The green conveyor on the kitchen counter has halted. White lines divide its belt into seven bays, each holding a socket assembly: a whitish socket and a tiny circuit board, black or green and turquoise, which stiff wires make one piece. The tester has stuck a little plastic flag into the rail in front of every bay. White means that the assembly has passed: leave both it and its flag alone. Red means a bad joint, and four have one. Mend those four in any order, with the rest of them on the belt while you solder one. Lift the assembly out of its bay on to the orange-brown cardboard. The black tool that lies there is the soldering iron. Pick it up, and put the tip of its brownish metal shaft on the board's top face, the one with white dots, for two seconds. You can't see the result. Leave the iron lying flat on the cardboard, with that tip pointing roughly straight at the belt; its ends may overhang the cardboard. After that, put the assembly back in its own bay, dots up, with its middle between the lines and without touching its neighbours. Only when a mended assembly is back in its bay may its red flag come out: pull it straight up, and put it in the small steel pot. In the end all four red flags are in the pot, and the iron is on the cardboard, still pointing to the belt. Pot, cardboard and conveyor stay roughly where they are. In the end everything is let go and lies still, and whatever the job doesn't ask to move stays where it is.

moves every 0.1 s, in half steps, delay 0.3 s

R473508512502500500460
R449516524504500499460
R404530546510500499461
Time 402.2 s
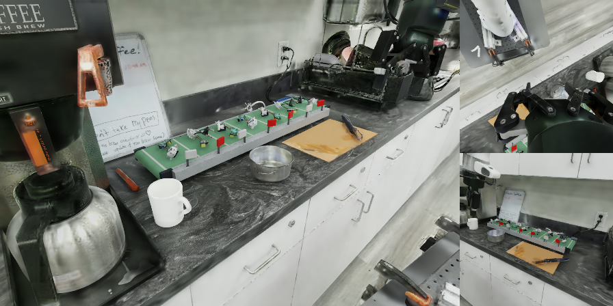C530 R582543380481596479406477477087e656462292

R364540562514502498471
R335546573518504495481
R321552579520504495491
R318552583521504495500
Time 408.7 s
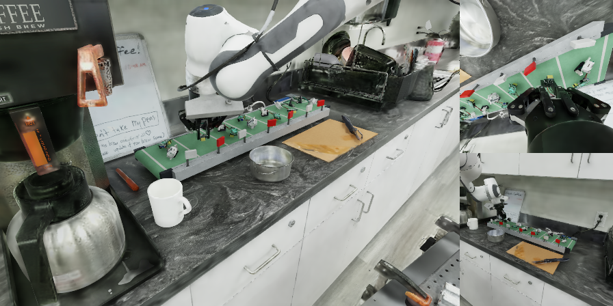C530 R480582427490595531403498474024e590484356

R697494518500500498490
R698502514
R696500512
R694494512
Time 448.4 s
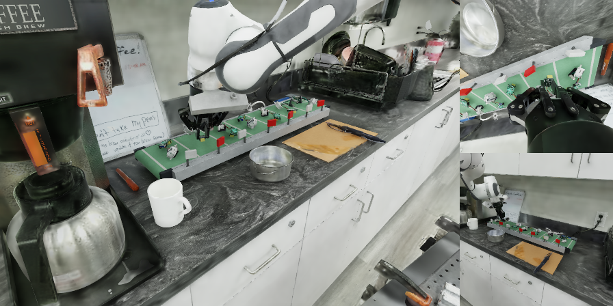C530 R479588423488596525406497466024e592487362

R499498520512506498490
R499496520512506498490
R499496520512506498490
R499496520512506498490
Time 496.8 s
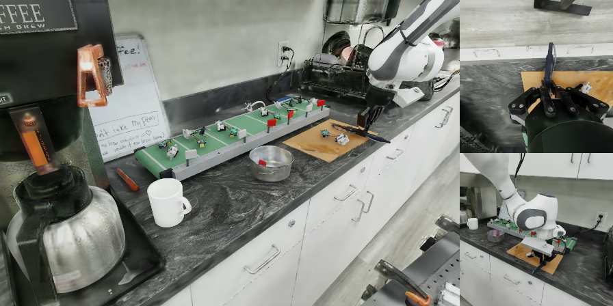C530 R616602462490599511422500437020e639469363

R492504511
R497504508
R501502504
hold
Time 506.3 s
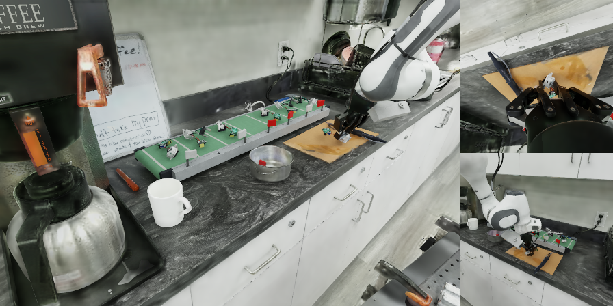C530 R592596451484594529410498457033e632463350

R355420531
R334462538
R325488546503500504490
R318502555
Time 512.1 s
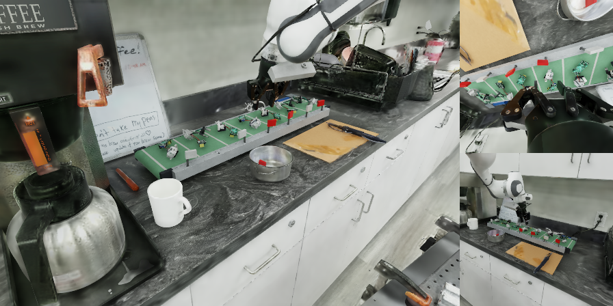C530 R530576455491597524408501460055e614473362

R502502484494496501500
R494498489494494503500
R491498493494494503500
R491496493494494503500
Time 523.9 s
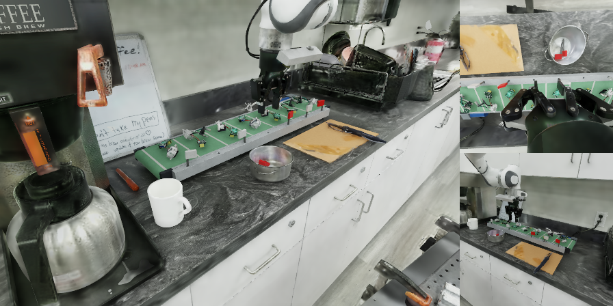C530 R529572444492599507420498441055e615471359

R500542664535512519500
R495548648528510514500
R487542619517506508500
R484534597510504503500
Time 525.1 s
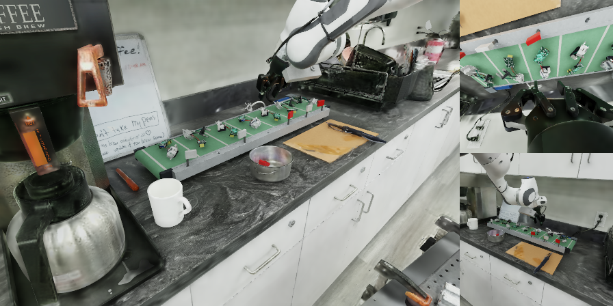C530 R533577485475589538414498450055e615481373

R497506507
hold
R504496499
R506496497
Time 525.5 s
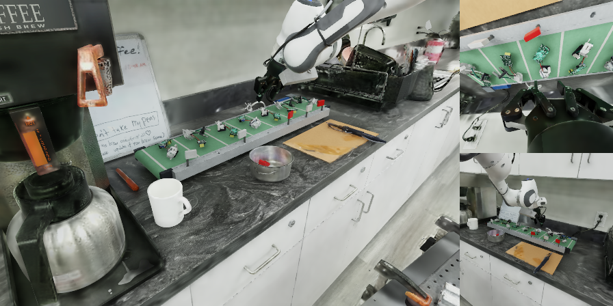C530 R531579487477589539414499449055e613483374

R505498495
R503498495
R503498493
R503498493
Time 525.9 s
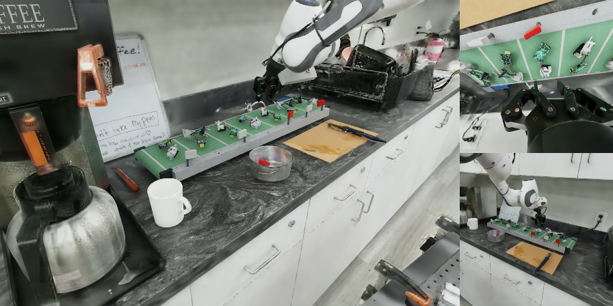C530 R531579487477589539414500450055e613484374

R503498493
R503498493
R503498493
R503498493
R503498493
R503498495
R503498495
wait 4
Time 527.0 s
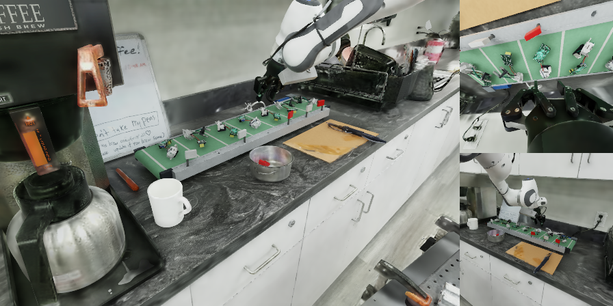C530 R532579486477590538414500449055e613483374

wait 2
R500518502
R498536502
R496558503
R493574505
R487572510
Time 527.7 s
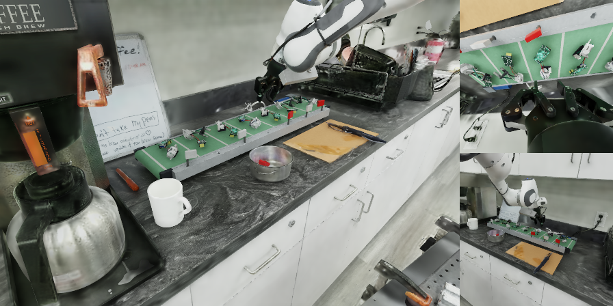C530 R533581486478590537413500450055e613484374

R483566511505498503500
R482544513505498503500
R482524513507498503500
R484510514507498503500
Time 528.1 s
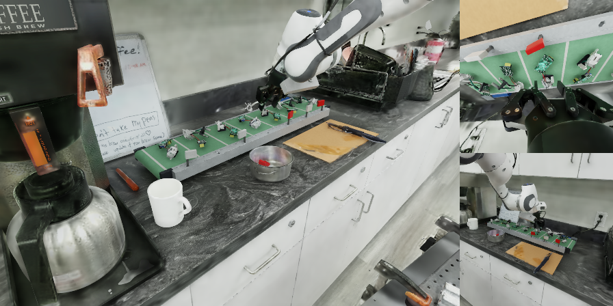C530 R534590485478591536413499450055e612485376

R484504514507498503500
R486506512
R486506512
R487508510504498501460
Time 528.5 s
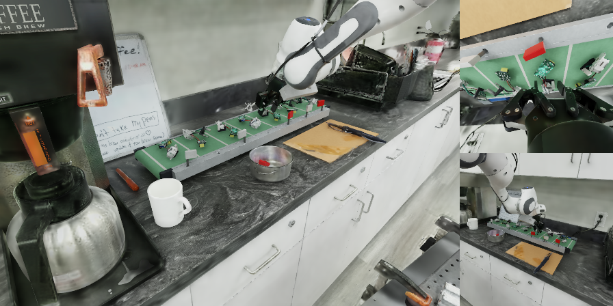C530 R533591485478590537414499450055e611487377

R489508510502500502460
R493506509500500500460
R495500509500500500460
R497498508500500500467
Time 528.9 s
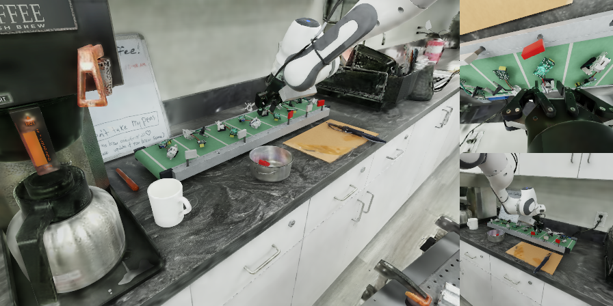C530 R532592485477589538414499449042e611487377

R499498504500500500468
R500498502500500500468
hold
hold
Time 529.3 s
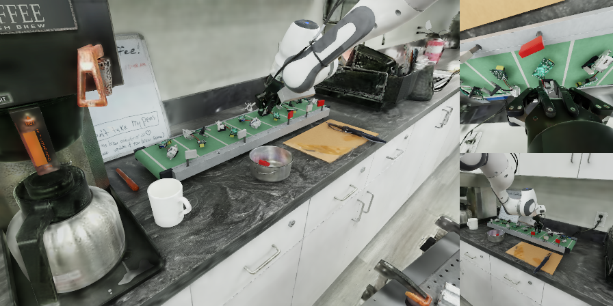C530 R531592487476589539414499449033e611488378

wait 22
R502470498
R502442498
R522406487
R543380474498502500490
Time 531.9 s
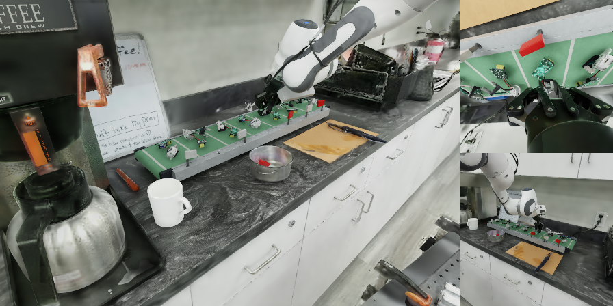C530 R532591487477589539414500449033e611487376

R589404445498504500490
R630438418496506501490
R657476398496506501490
R668496389498508502490
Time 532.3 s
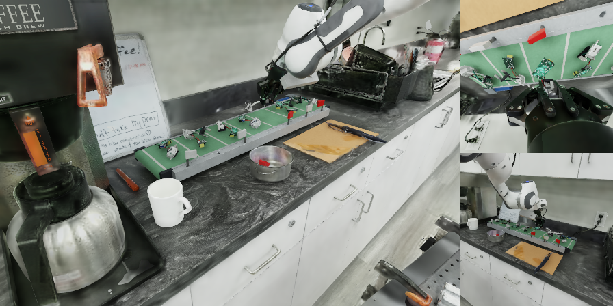C530 R536577487478589540413501451033e615480371

R670502388501508504490
R665500387501508504490
R652524395503508504490
R640548405505506503490
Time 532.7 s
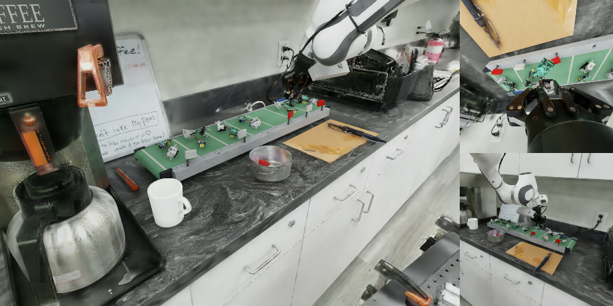C530 R560574475481590539411501455033e624469359

R597584429505504503490
R558610455505502503490
R519606481507500505490
R498596502507498505490
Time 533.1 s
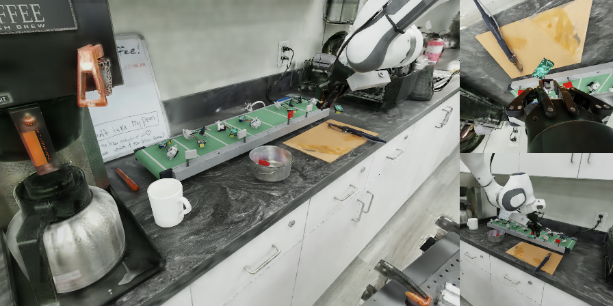C530 R583581461483591539409500459033e630463350

R490572518507498503490
R487552524507498503490
R486534526507498503490
R486526528507498503490
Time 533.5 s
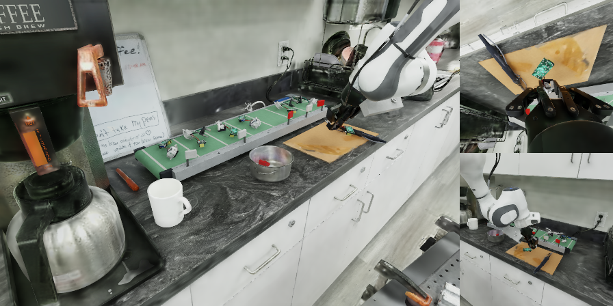C530 R587596455482591538409499460033e630464354

R488516528507498503490
R488510530506498501490
R488504530508498501490
R488502530508498501490
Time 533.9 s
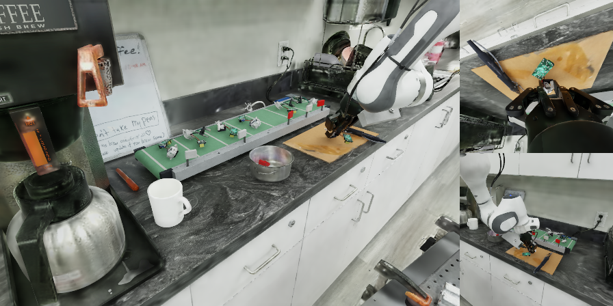C530 R587601455482591538408499460033e629466358

R486502528507498503490
R488502526507498503490
R489504524
R492504515
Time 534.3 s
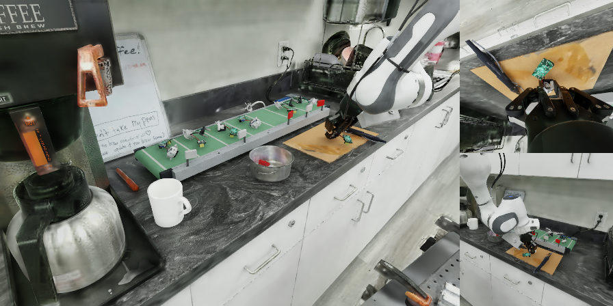C530 R586601456482590539409499460033e628467359

R495504509
hold
hold
R502496498
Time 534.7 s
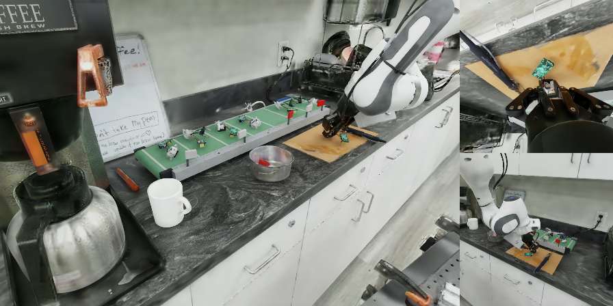C530 R585602459481589541409499459033e628468361

R502496498
R501496496
R501496496
R501496496
R501496496
R501496496
R501496496
R501496496
R501496496
R503496495
R503498495
R503500495
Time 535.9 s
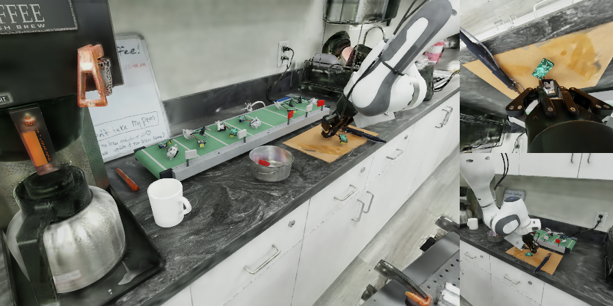C530 R585601459481589541409499459033e628469361

R503502495
R501502496
hold
hold
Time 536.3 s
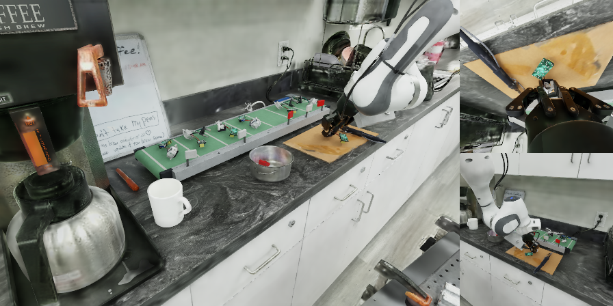C530 R585601459481589541409499459033e628468361

hold
hold
R500500500500500500522
R500500500500500500522
R500498500500500500522
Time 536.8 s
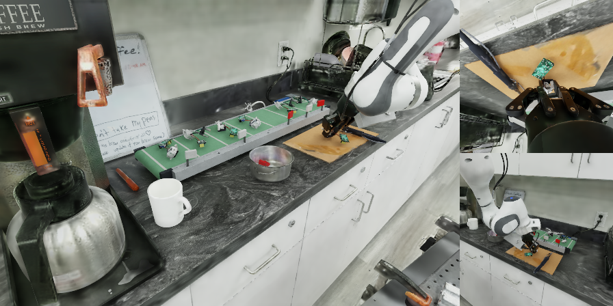C530 R585601458481589541409499459033e628468361

R500500500500500500515
R500500500500500500506
hold
R500478500
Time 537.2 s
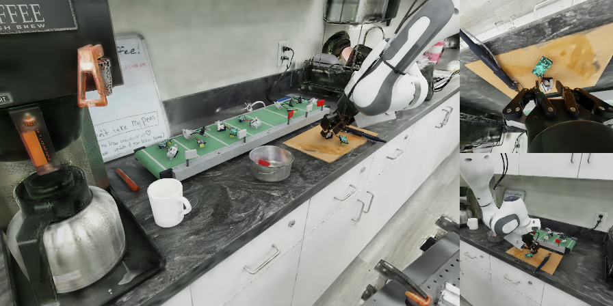C530 R585601458481589541409499459055e628468360

R500454500
R523424503493494497491
R527432502493494497491
R548414507489488494494
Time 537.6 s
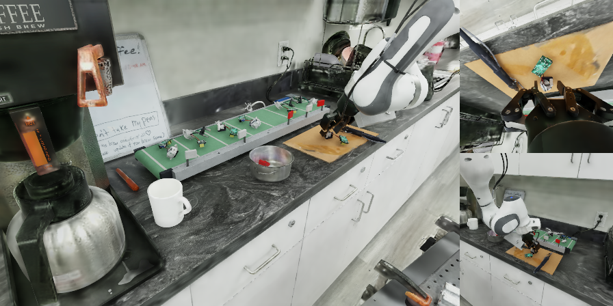C530 R585598459480589541409499458054e630466358

R583440514480478489500
R612460520472466486500
R617484527474466486500
R606502533476468489500
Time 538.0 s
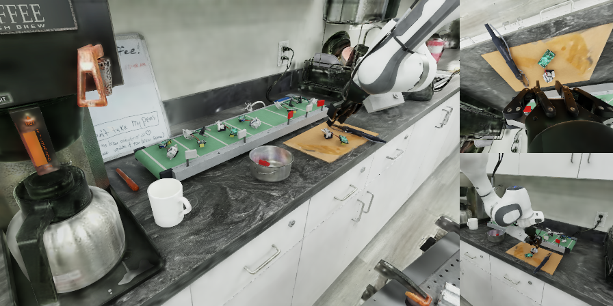C530 R594588458483593533413501450046e635463352

R571514530483478494500
R544520528488484498500
R518520526494490501500
R505516523496494503500
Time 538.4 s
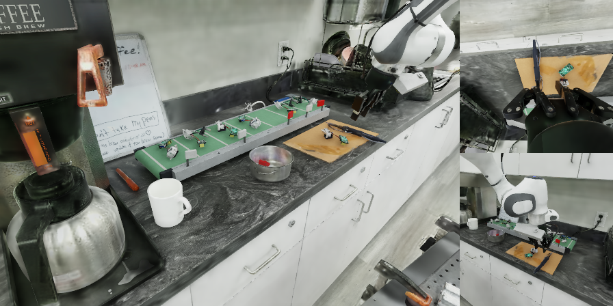C530 R611586460486597520421502439047e639462350

R497512523
R497508523
R497506523
R497506521
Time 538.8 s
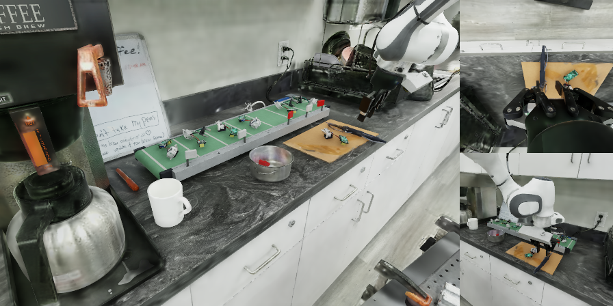C530 R614588460486598517424500436047e640463352

R499506518
R498506514
R499504508
R498502502
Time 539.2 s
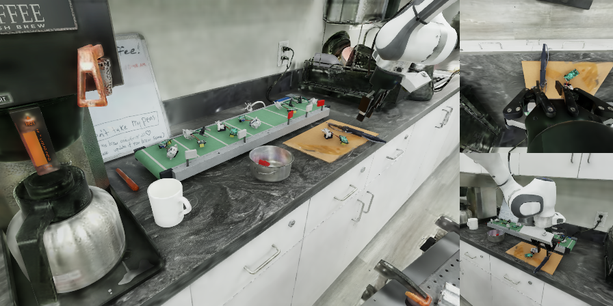C530 R614588462485597517424499435047e641464353

hold
R497498496
R499496496
R502496498
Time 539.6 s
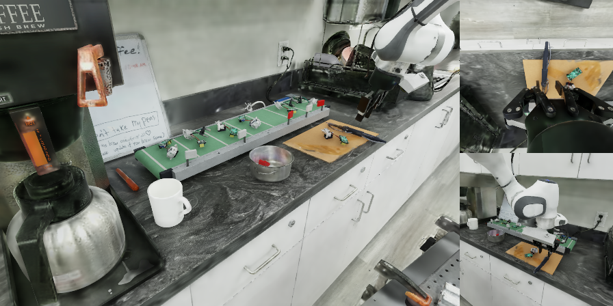C530 R614589464484597516424499435047e642464355

R502496498
R504496497
R502496498
R502496498
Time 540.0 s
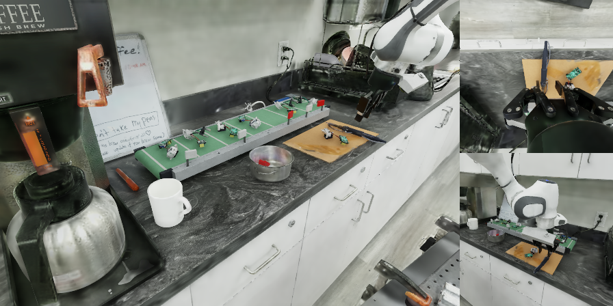C530 R613589464485597517424499435047e641464355

R502496498
R502496498
R501498496
R501500496
R499500496
R499502496
R499502496
R501522496
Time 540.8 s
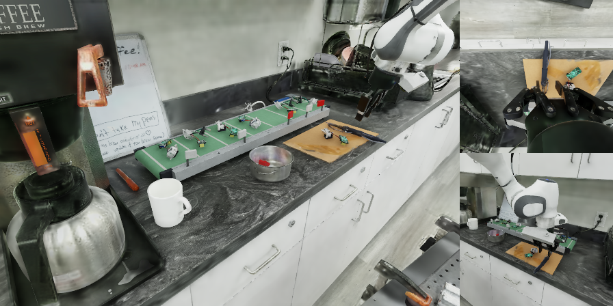C530 R613589463485597517424499435047e641464355

R502540498
R502564502
R497582508
R494584513
R490578516
R490554518
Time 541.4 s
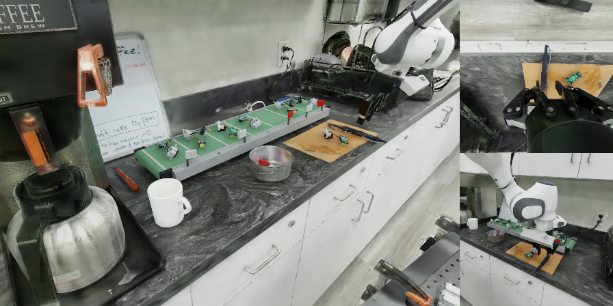C530 R615594462486598515424500434047e642465357

R490532518
R493516519
R493508519
R493506519
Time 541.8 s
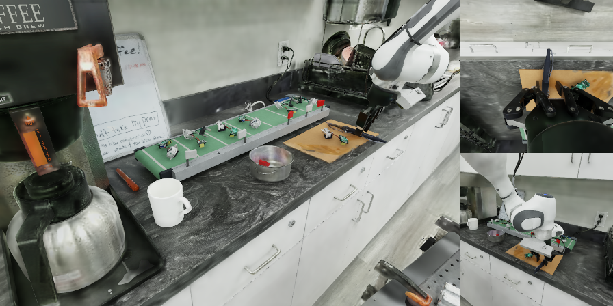C530 R615603461486598515425499434047e643468361

R493506519
R492508515502502502460
R494508513502500502460
R495508509500500502460
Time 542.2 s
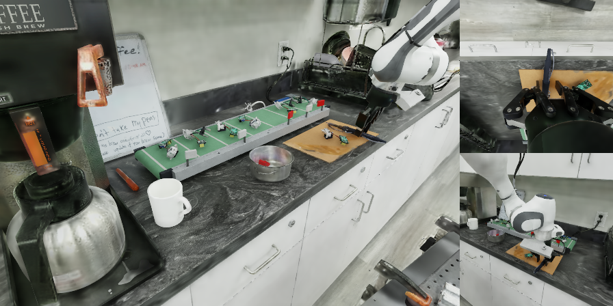C530 R614602462486598516424499435047e643469362

R499504506500500500467
R500502502500500500477
R500500500500500500480
R500500498500500500480
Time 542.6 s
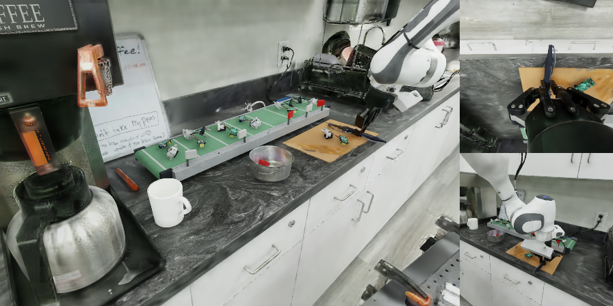C530 R613603464485597517424499435020e643469363

R500500498500500500480
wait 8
R500474498
R502448498
R495400480491506491490
R488354459480512485490
R476338421464522475490
R472340389457528466490
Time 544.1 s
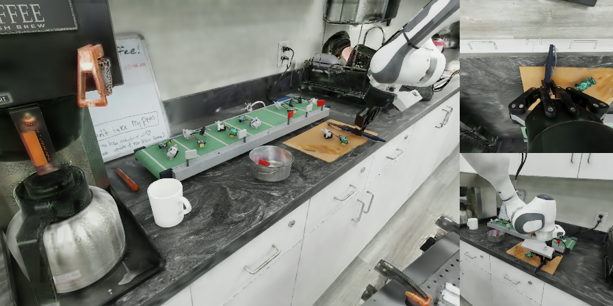C530 R613599464486598515423499436020e641467360

R471366373450534461490
R471390371446536461490
R472414379442536464490
R471430387439536469490
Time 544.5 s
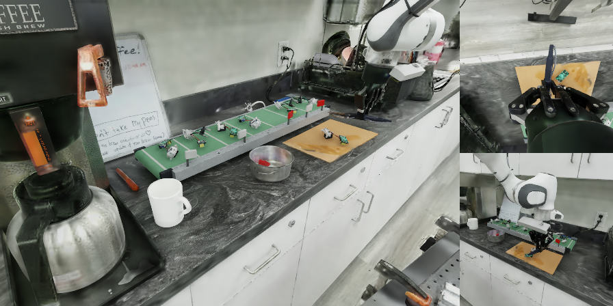C530 R608581452499600497416498445020e637463352

R475474415448530475490
R477512443459524482490
R485538470472514490490
R494546485481508495490
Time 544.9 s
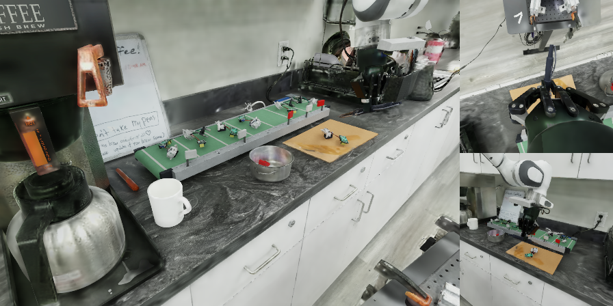C530 R603570432513593466407500463020e633463351

R499526494490504497490
R500506498494502499490
R500490502
R500482502
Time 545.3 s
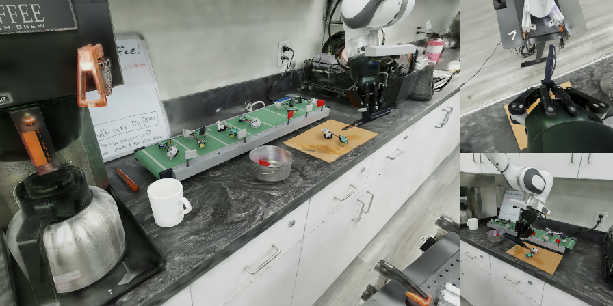C530 R602577429514589457405500468020e633465356

R500482500
R502484498
R501486496
R501488494
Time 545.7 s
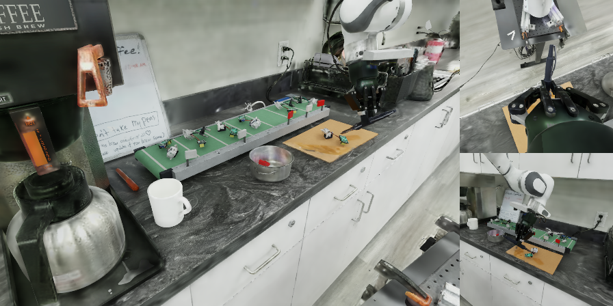C530 R601578430514589457405500468020e633466358

R501492496
R501496496
R502498498
hold
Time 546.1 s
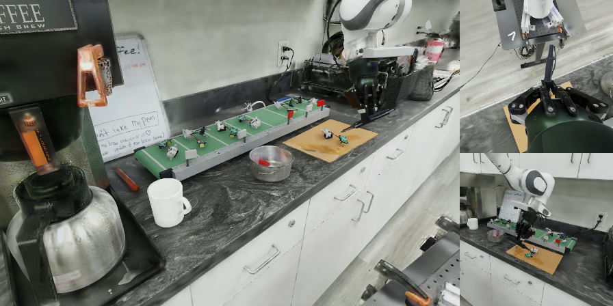C530 R601576430514589457405500468020e633466358

hold
hold
hold
hold
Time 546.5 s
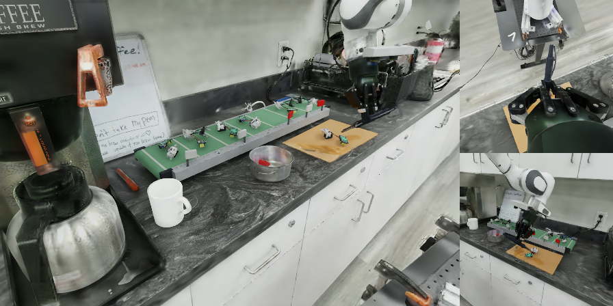C530 R601576429514589456405500468020e633466358

R501502494
R503504490498500498490
R504506487
R506508485
R506510485
R506512483498500498490
R506512483
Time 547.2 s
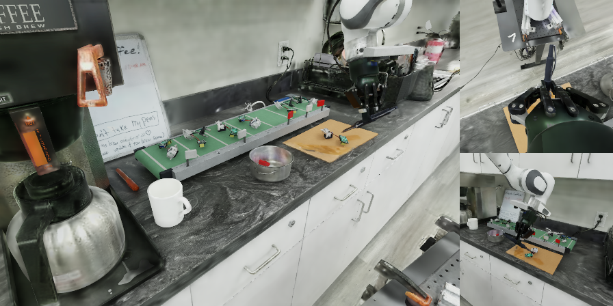C530 R602576429515588455405500468020e633466358

R506512483498500498490
R506512483
R506512483498500498490
R508512483
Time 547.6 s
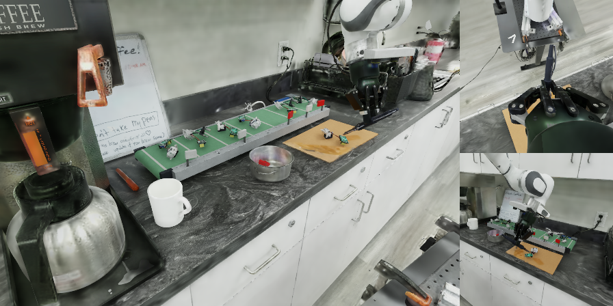C530 R602577427515588454405500468020e633466358

R508512485498500498490
R508510485
R500500500
hold
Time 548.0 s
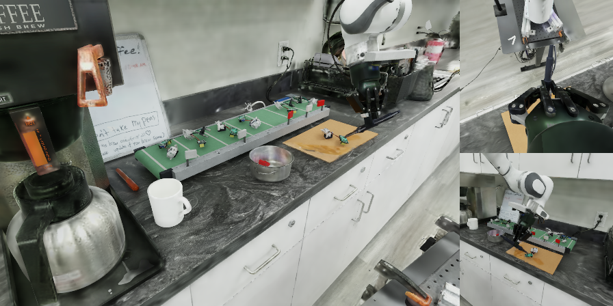C530 R603578425516587453405500468020e633466358

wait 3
R500502500
R500502498
hold
R500504498
R500504498
R499504496
R501504496
R501504496
R501506496
R501506496
R501506494
R501506494
R501506494
R501506494
R501506494
R501506496
R501504496
R502504498500500500490
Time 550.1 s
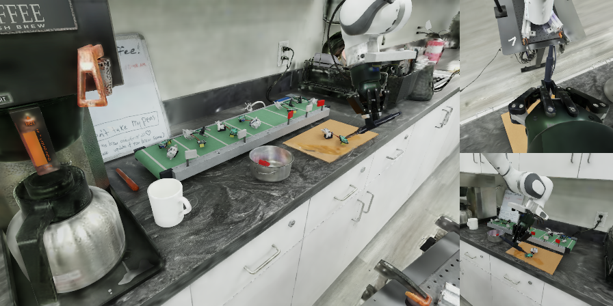C530 R603579425516586452405500468020e633466358

hold
hold
hold
hold
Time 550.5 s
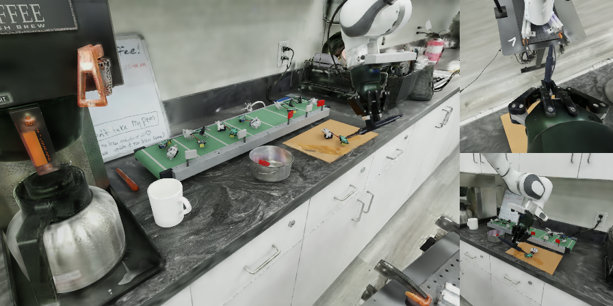C530 R603580424516586452405500468020e633466358

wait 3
R500470500
R500442500
R511430531515490508490
R519424560530482514490
R530462595546470524490
